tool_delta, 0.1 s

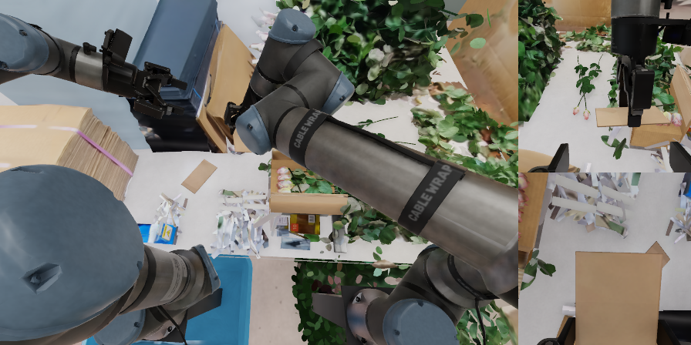R -56 519 399, -37 93 -2, -92 -36 -17, 74. L -197 410 423, 86 51 6, 8 -2 -100, 87. Camera 761, -2 89 46, 100 3 0

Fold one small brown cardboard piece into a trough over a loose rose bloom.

R479461436484498514479 L521508603498501503501
